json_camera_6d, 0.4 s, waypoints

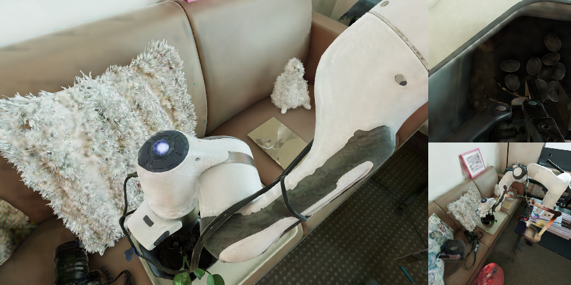R -72 225 582, -2 63 78, 100 0 2, 21. Camera 697, 2 -62 -78
{"arm": {"position": [-0.072, 0.225, 0.582], "rotation": [-0.009, -0.777, 0.629, 1.000, 0.004, 0.020], "gripper": 0.021}}

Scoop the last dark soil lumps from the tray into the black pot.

{"arm": {"position": [-0.073, 0.223, 0.582], "rotation": [-0.030, -0.782, 0.623, 0.999, -0.013, 0.033], "gripper": 0.000}}
